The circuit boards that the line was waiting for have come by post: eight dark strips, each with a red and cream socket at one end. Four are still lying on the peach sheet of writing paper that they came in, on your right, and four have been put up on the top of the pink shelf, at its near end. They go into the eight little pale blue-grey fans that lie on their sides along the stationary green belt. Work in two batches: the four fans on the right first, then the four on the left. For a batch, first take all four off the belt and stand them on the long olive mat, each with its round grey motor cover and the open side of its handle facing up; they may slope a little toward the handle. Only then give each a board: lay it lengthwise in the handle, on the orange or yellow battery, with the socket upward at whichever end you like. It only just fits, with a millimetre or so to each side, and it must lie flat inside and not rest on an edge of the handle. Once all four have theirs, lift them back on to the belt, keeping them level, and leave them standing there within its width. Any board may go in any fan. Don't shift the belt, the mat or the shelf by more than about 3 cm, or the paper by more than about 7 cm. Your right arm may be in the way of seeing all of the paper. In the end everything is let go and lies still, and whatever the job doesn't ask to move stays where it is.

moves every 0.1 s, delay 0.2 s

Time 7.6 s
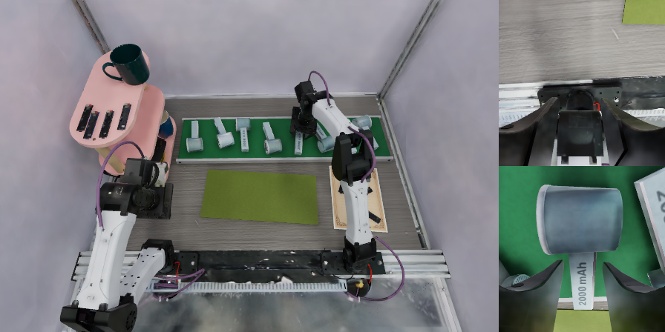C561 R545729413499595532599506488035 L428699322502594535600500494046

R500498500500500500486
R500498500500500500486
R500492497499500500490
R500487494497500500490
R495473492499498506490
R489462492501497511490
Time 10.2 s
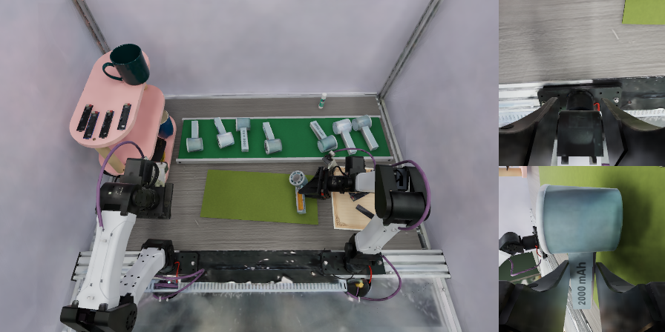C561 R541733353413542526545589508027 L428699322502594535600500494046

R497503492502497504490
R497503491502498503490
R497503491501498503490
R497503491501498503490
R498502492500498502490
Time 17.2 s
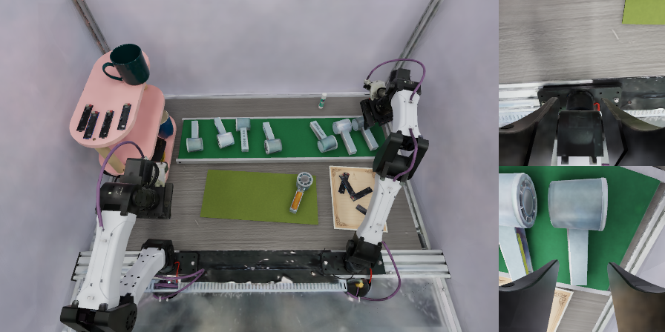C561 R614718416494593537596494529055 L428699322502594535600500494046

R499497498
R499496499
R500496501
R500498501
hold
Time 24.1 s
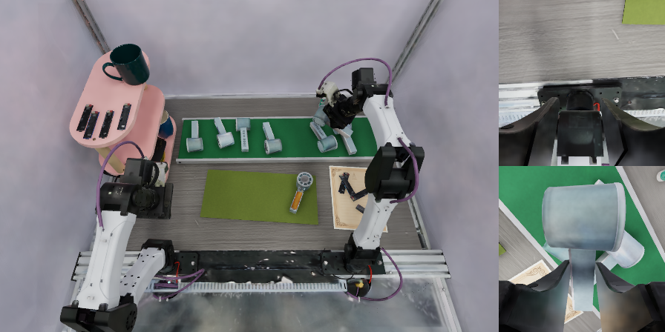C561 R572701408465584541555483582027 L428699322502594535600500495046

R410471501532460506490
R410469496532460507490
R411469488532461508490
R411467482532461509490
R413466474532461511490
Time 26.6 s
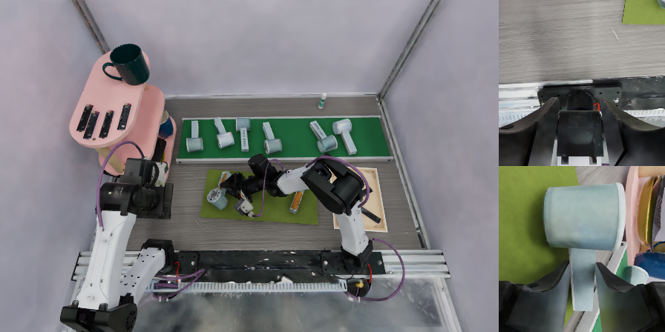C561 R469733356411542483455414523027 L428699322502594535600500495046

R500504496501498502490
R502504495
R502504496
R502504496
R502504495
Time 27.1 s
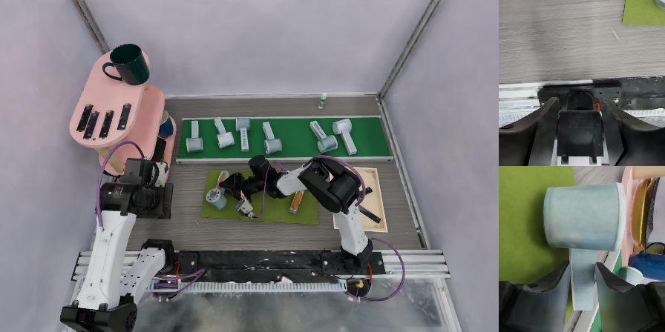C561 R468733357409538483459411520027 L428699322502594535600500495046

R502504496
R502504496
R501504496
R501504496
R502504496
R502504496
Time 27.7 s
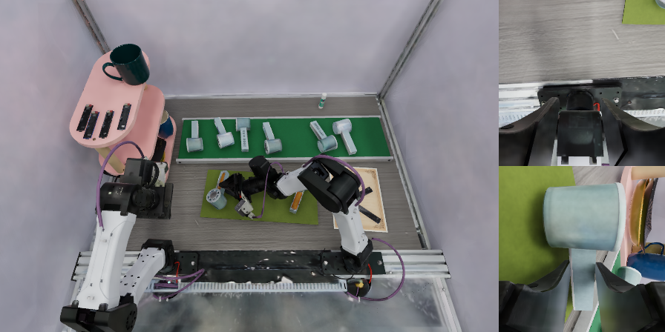C561 R468733357409538484460411519027 L428699322502594535600500495046

R502504496
R502504497
R502504497
R501504497
R501504497
R501504497
R501503497
R501503497
R502504497
R501503497
R501503498
R501503498
R501503498
R501502499
R501502499
R501502499499500500517
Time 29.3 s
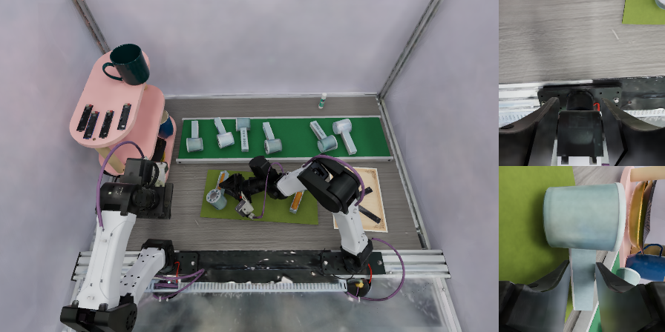C561 R468733356409537483460410518027 L428699322502594535600500495046

R501501499499500500517
R501501499499500500515
R499494505502501502500
R501494504
R504494504
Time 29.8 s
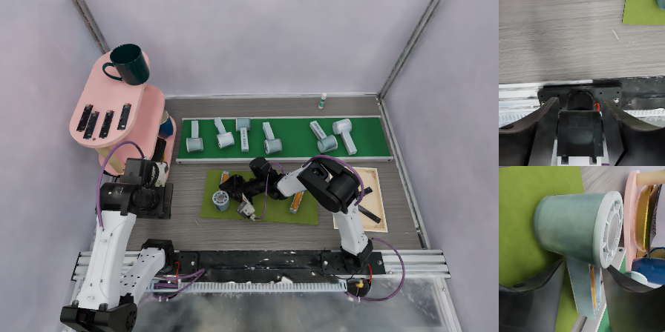C561 R469735355410538480458411520042 L428699322502594535600500495046

R509494502
R513493502
R520489501
R525483503500502499500
R527471502500504498500
R527459503500505498500
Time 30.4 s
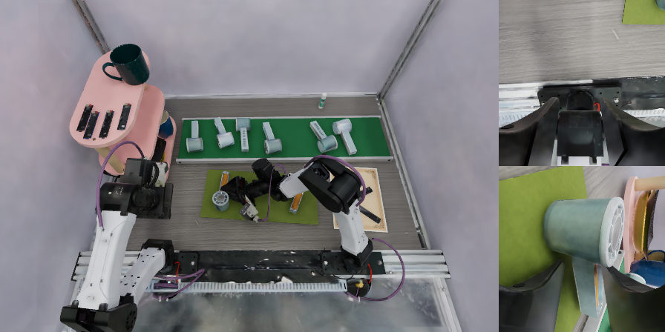C561 R471735353410537478459411519042 L428699322502594535600500495046

R521441501503506499500
R513425501505506502500
R508423511505510501512
R508433520501515498512
R510453542495523493509
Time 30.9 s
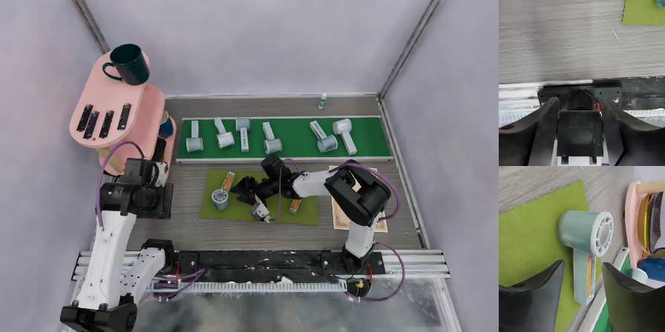C561 R481727346413542475452416527043 L428699322502594535600500495046

R512464562492530490500
R522472584489538489500
R533479598487544487500
R544487601485547487500
R551492597483548486500
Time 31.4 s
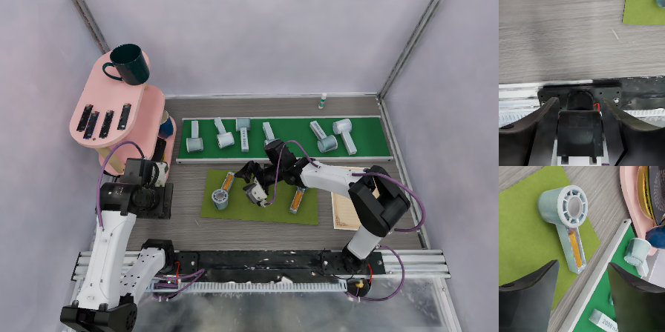C561 R487714356414550488451429551054 L428699322502594535600500495046

R559490590483549487500
R564487586484550488500
R571485581485550489500
R576484576486551490500
R582484568486552490500
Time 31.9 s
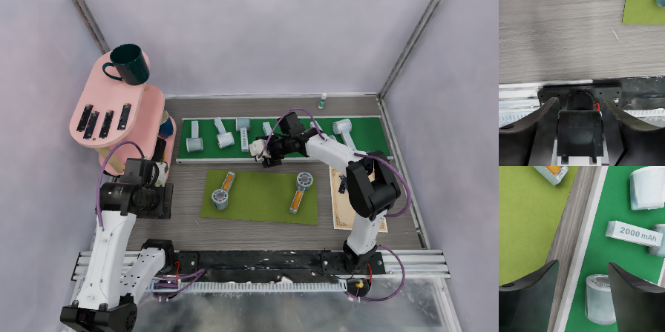C561 R507717384427568513478460589054 L428699322502594535600500495046

R586483562487552490500
R591482555488553490500
R594481549489553490500
R598480541489554490500
R599480534490554490500
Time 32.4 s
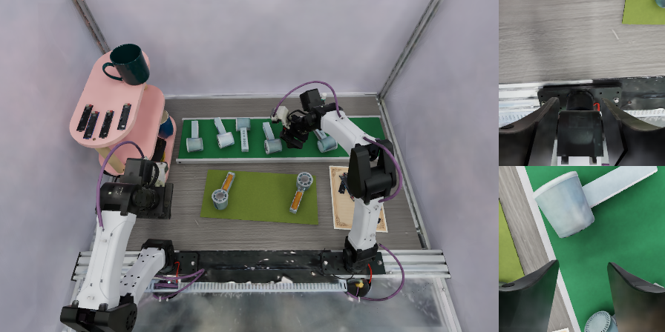C561 R536718402450582527530488595054 L428699322502594535600500495046

R601478527491554489500
R602477522492554489500
R595480519496550489500
R589483517500546490500
R572489515503536491500
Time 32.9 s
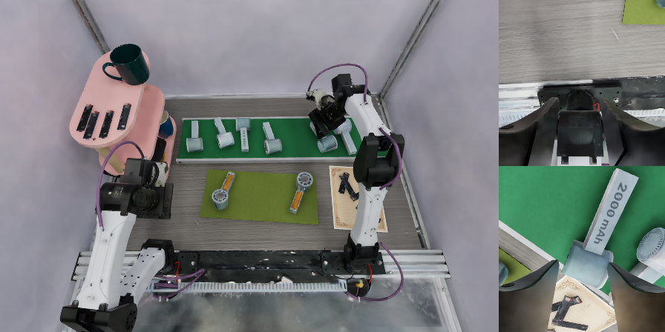C561 R569717408476593528579502561054 L428699322502594535600500495046

R558492518507527491500
R540493519509517492500
R527494518509511492500
R521492519510507492500
R520491520511505492500
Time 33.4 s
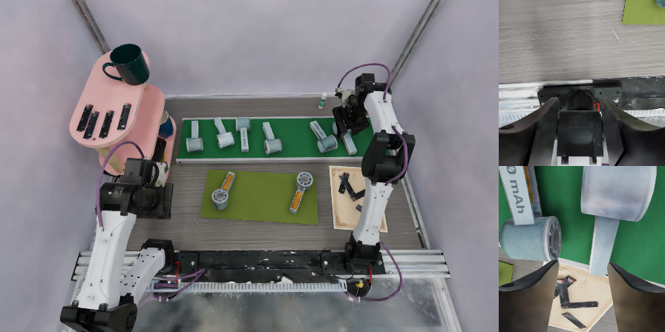C561 R587719406489597524595503530054 L428699322502594535600500495046

R520488522512504492500
R520486524513504492500
R520485525513504492500
R520484525513504492500
R517485523512504493500
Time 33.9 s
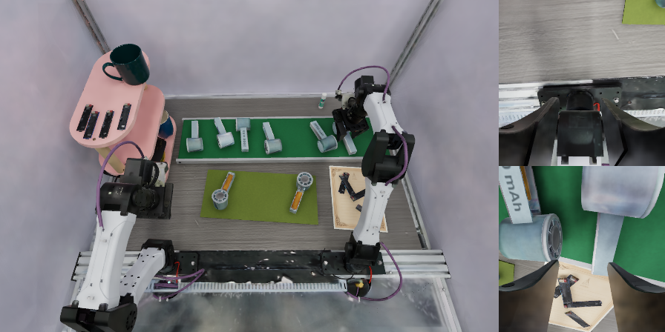C561 R587721405489597522596504528054 L428699322502594535600500495046

R514485521511503494500
R510486517510502496500
R506486513508501498500
R502488509506500499500
R500489505504500500500
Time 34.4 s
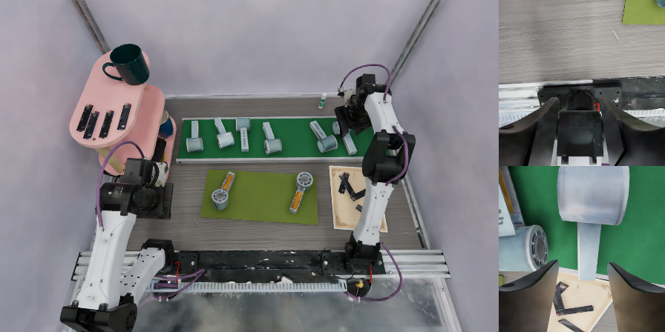C561 R591721409496596528597497526054 L428699322502594535600500495046

R499489503
R498491501
R498494500
R498499499
R499502499
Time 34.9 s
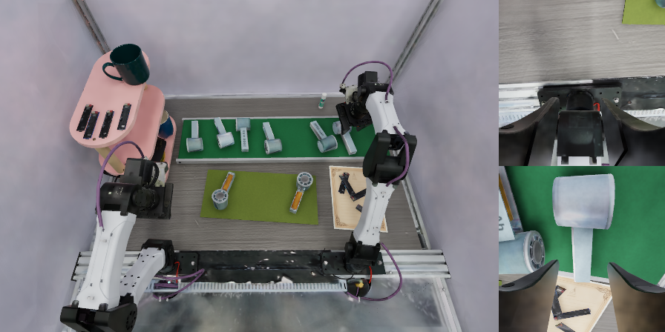C561 R592718411497594533597494525054 L428699322502594535600500495046

R499504499
R499504499
R499504498
R499504498
R499504498
R500504498
R500504498
R500504498
R500507501500500500500
R500510505
R500518507501500500500
R500527509
R500535508
R500542503498500500500
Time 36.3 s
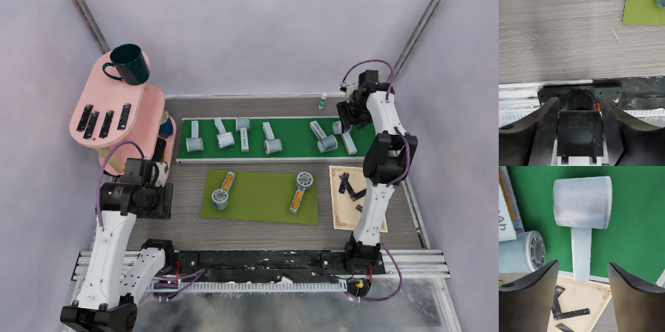C561 R592717412497594535597494525054 L428699322502594535600500495046

R500539500497500500500
R500533500496500500500
R500525500
R500520500
R500518500
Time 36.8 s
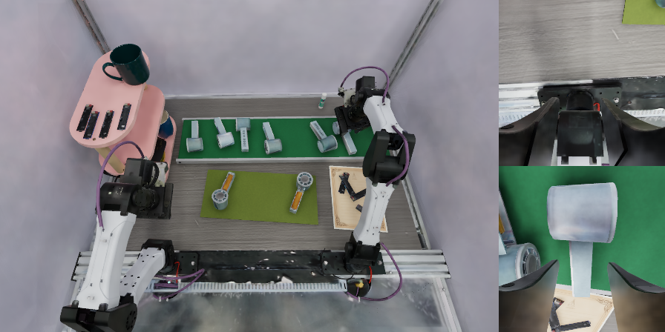C561 R592724413497594534597494525054 L428699322502594535600500495046

R500516500
R500516500
R500516499
R500512498
R500507498
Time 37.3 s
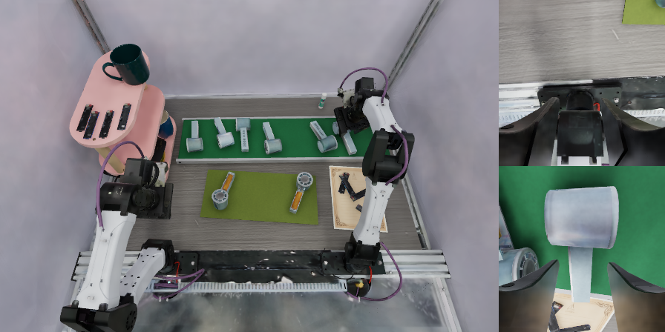C561 R592726413497594534597494525054 L428699322502594535600500495046

hold
R500498500
R500498500
hold
R500498499
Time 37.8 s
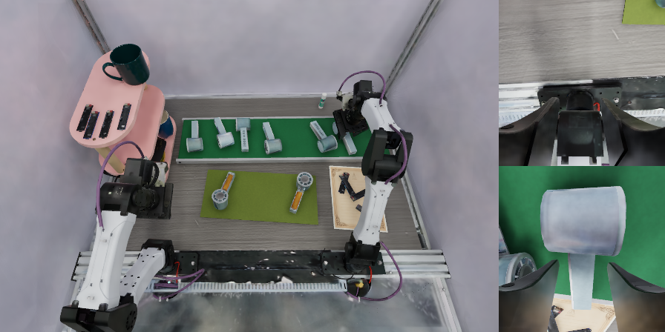C561 R592729413497595532597495525054 L428699322502594535600500495046

R500498499
R500498499
R499498500
R500497500
R500497500
R500497500
R500497500
R500498500
R500498500
R500498500
R500498500
R500498500
R500498500501500500460
R500498500501500500460
R500498500501500500469
R500498500501500500486
R500498500501500500486
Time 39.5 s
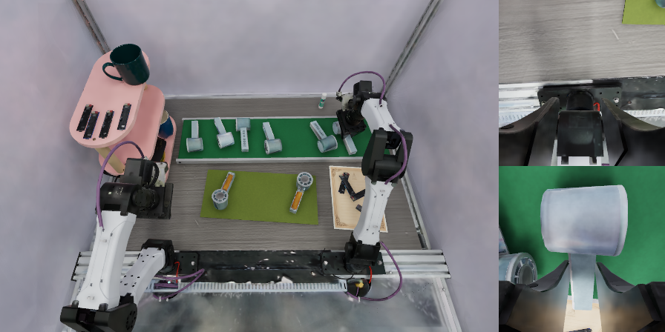C561 R592730413497595532597495525027 L428699322502594535600500495046

R500498500501500500486
R500493497499500500490
R499488493497500500490
R499474488496500500490
R499459483495500501490
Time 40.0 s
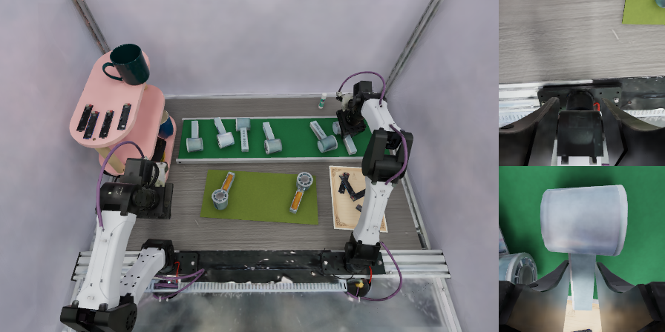C561 R592730413497595532597495525027 L428699322502594535600500495046

R500439483499499500490
R501422487504499499490
R494418494510494495490
R487423500513490492490
R469442510517483487490
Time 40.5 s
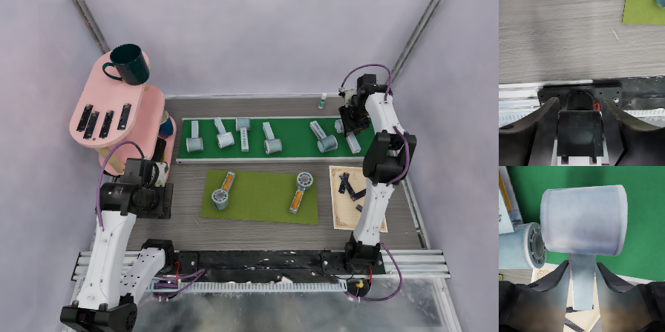C561 R591717408496596529597496525027 L428699322502594535600500495046

R451457519519476483490
R430474521521469481490
R419485521523466480490
R417489515525466480490
R417485514529467481490
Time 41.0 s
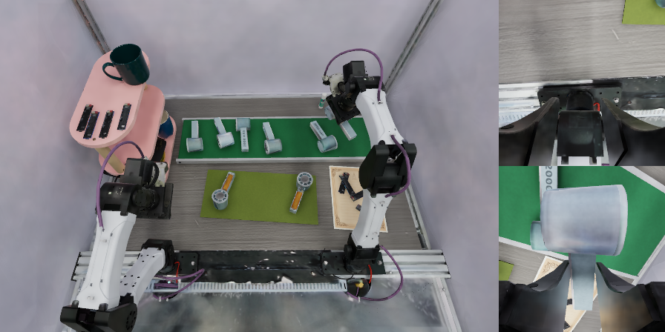C561 R575700409500589545586477545027 L428699322502594535600500495046

R419479508532469483490
R419473503534470485490
R421470494536472487490
R422468487536473489490
R427468477536475492490
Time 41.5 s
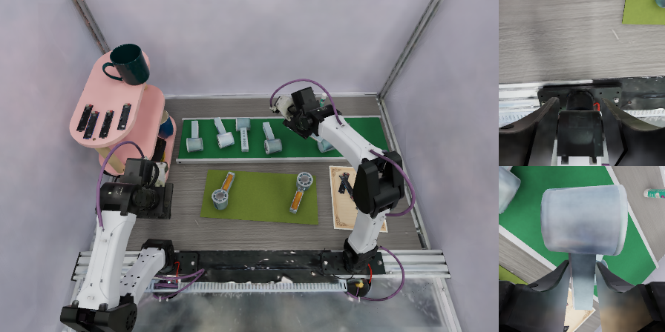C561 R542704402492579561551450570027 L428699322502594535600500495046

R431466470537476494490
R437467461537477497490
R442466454536478499490
R450475455533481503490
R457483458530484505490
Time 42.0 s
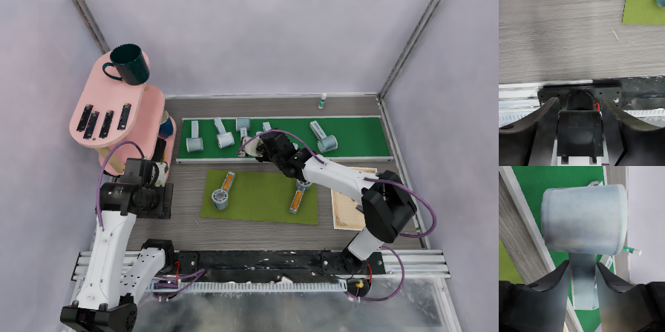C561 R516704383473560576516425565027 L428699322502594535600500495046

R468501470524489507490
R475514480519493508490
R483526494514497508490
R487538503511500507490
R491541506508502505490
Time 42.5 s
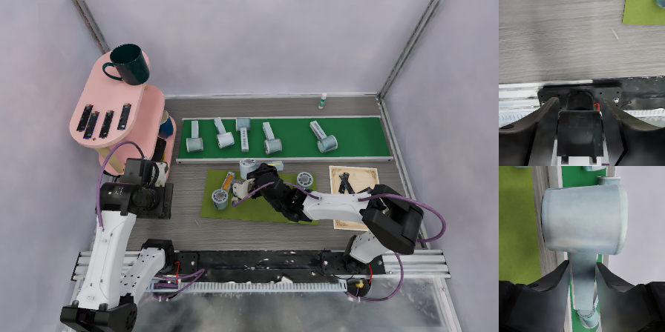C561 R504711364455544578500413549027 L428699322502594535600500495046

R493538506507502505490
R492523506507502506490
R491514506507501507490
R491505505507501507490
R492504504506501505490
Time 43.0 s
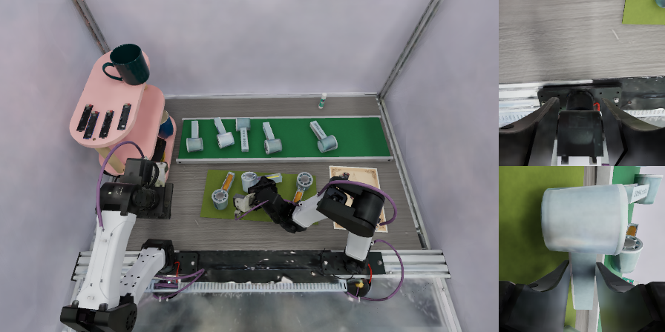C561 R505732363456545578497413549027 L428699322502594535600500495046

R494504503504501503490
R495504502503501502490
R496504501
R496504501
R496504501
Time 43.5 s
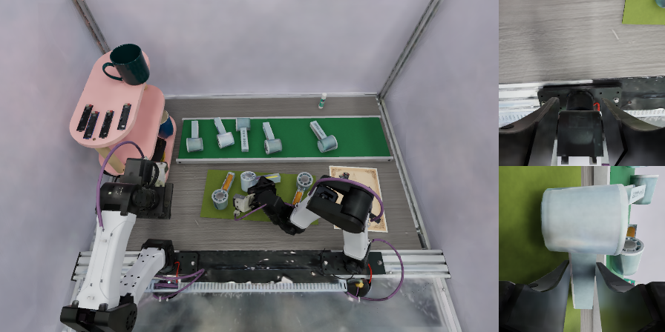C561 R504734365455540580502411545027 L428699322502594535600500495046

R496504501
R496504501
R497503501
R498503500
R498503500
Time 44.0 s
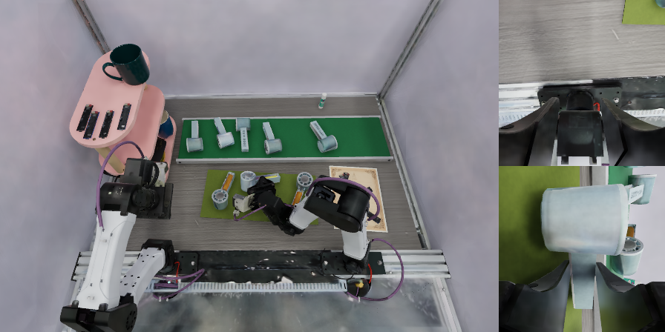C561 R504734365455538581503410544027 L428699322502594535600500495046

R499503500
R499503500
R499503500
R499503500
R499503500
